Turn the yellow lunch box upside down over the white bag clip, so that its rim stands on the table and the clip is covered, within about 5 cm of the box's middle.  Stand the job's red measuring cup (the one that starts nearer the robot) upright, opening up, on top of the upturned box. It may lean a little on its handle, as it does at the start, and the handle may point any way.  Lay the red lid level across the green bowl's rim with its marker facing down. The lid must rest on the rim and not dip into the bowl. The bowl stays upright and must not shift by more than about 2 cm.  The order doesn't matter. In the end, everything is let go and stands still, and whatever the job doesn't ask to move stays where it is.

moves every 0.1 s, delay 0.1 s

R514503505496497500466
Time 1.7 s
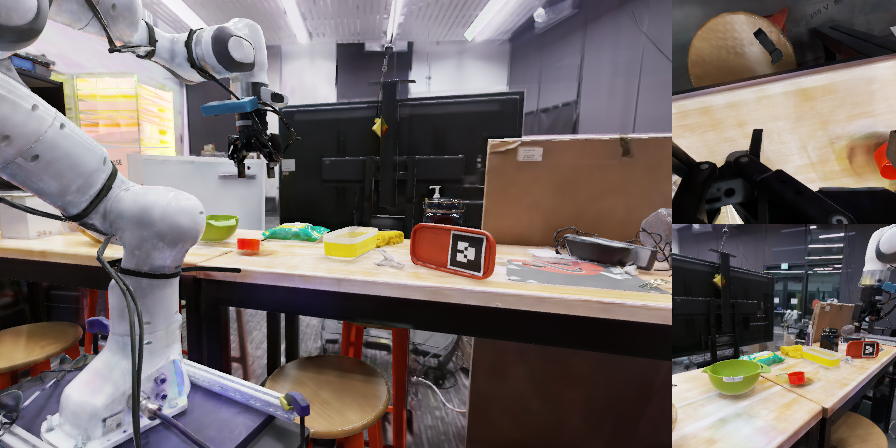C508 R449506461503600506412500548088e390455352

R527505511492493500466
R541507516488490499468
R539504517489491499479
R543504520488490500488
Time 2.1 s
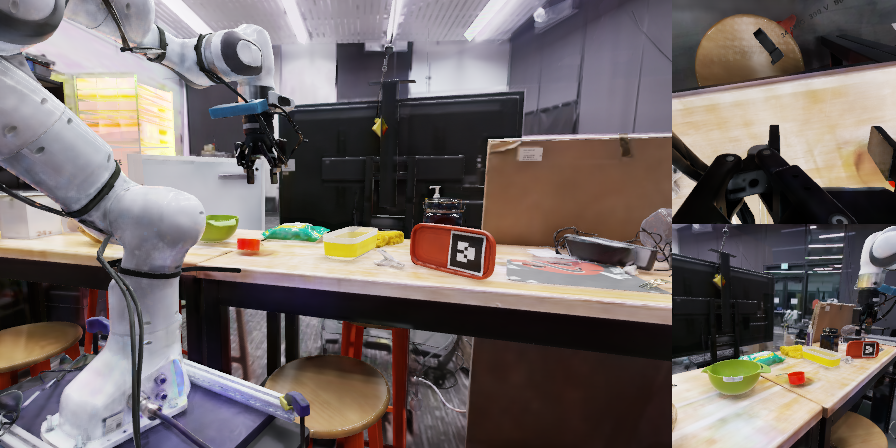C508 R454508462503600500410503543062e393452357

R546503520487489500500
R550503521486488499500
R540501516489491500500
R541501516488490500500
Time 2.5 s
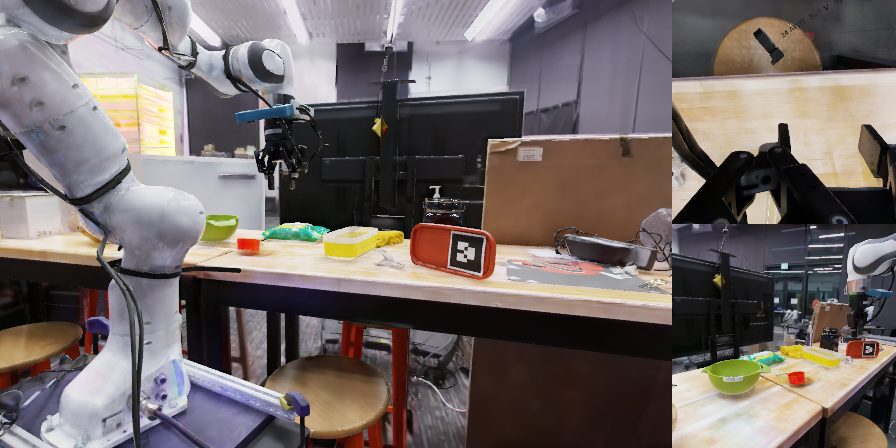C508 R465511467505599489406508534055e401444370

R543501515486489500500
R547500514485488499500
R550502515483487500500
R552503515482487500500
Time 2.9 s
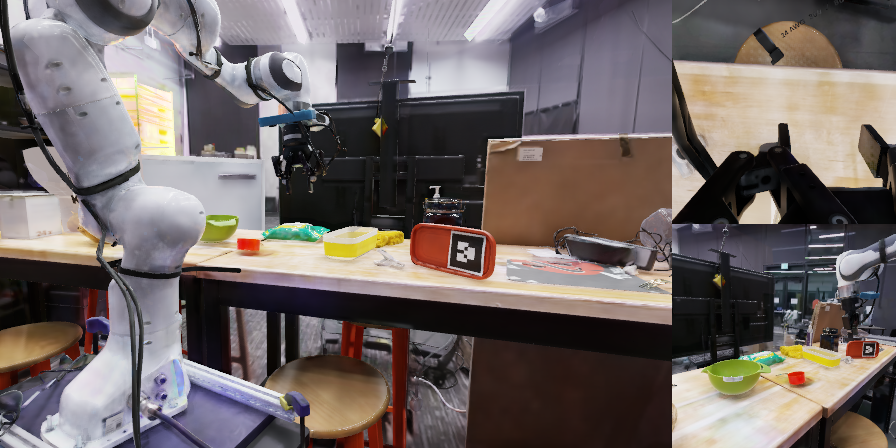C508 R476513471508598479403512523055e408440383

R551502515482487500500
R552502514482487500500
R552502514482487500500
R549501513483488501500
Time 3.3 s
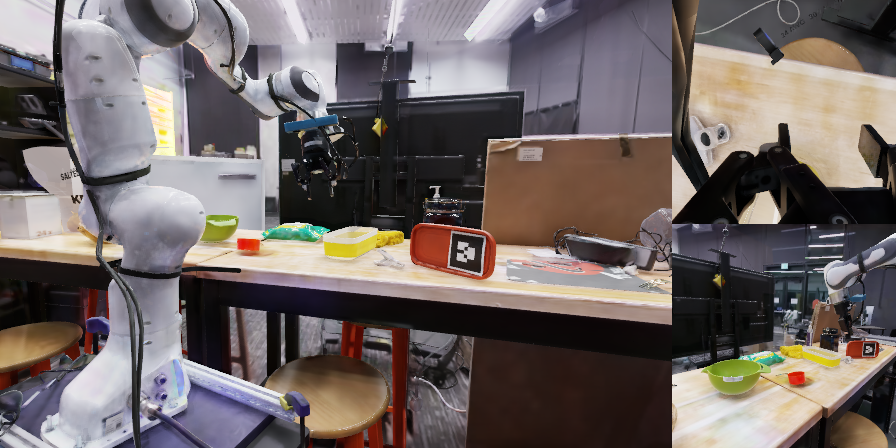C508 R491516476513592464402516506055e418439400

R550501512482488501500
R551501512481487500500
R548500511483488500500
R548501512482488500500
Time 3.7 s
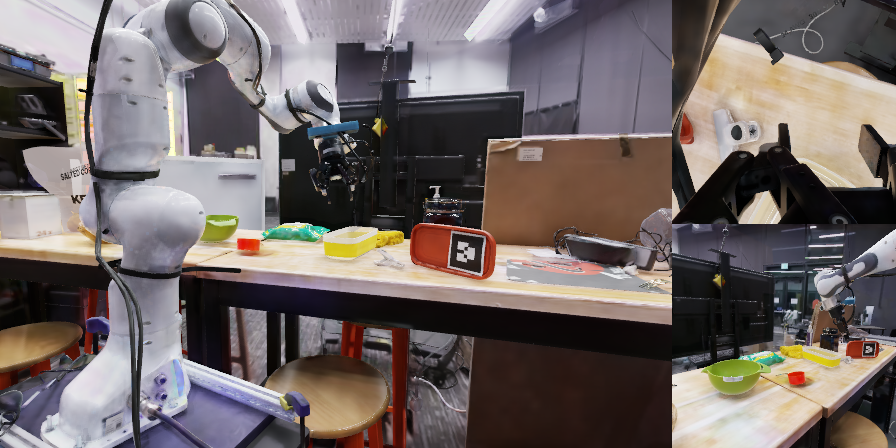C508 R503519479518586453402517493055e425441412

R549501511482487500500
R544500510483489500500
R546501510483488500500
R548501510482487500500
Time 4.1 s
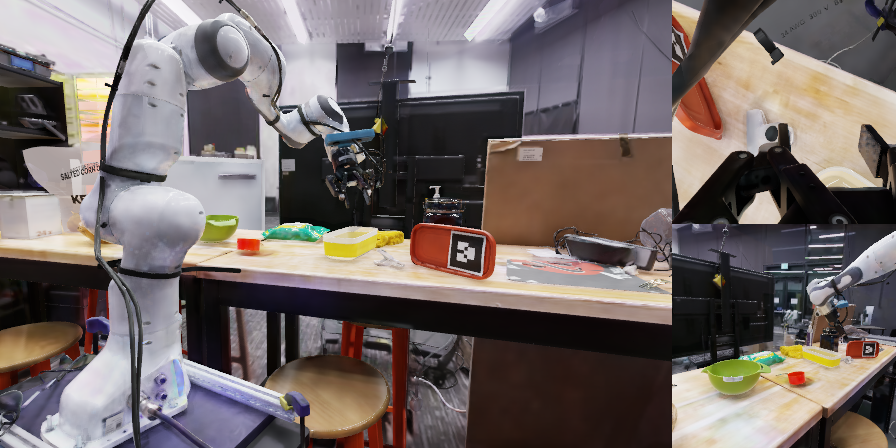C508 R515521482526578443404515478055e431446424

R542499509484489500500
R543500509483489500500
R546501509481487500500
R539499508484489500500
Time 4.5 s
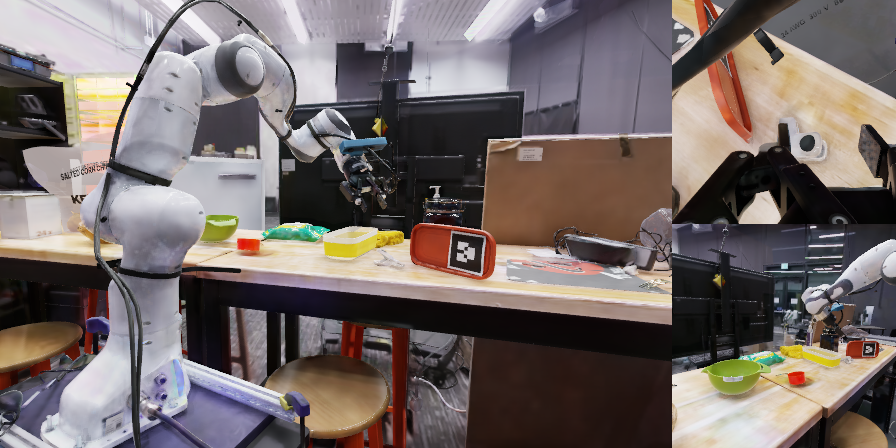C508 R527524485534569436408512463055e437452433

R538500507484490500500
R536499507484490500500
R534498506485490499500
R526497505488493499500
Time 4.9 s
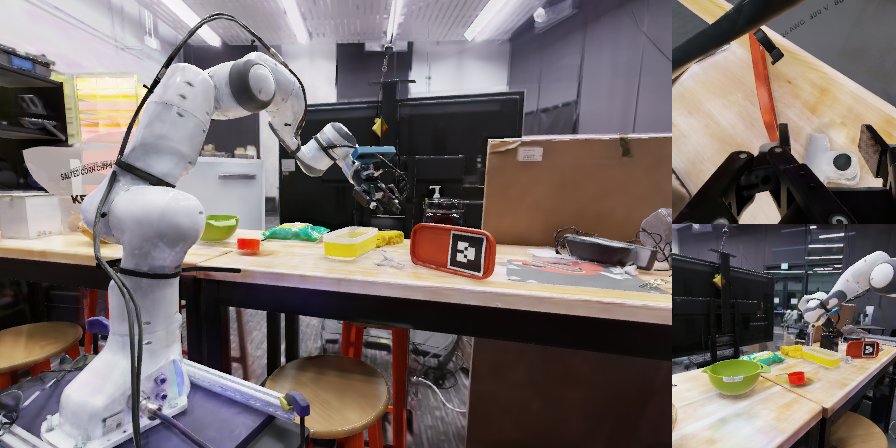C508 R537526487542558431413506451055e440457440

R523497504490494499500
R521495504491494500500
R520494504492494500500
R518495504492495500500
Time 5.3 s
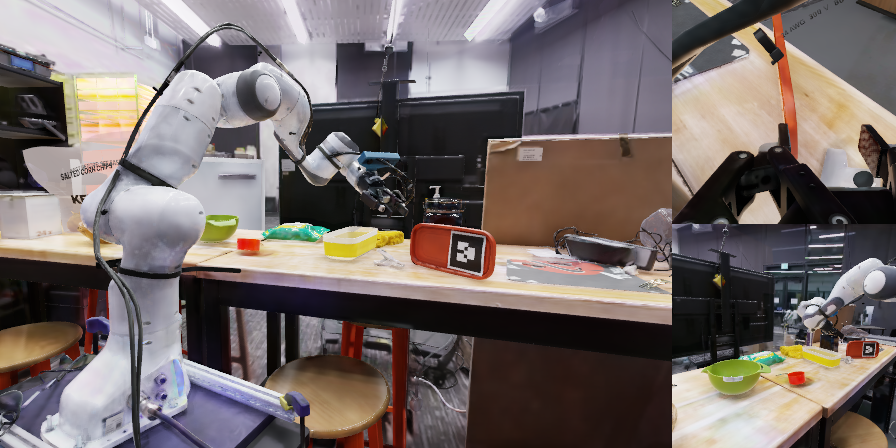C508 R543528487547552428416501446055e443461443

R517495504493495499500
R516496504494495499500
R516496505494495499500
R516496505495495499500
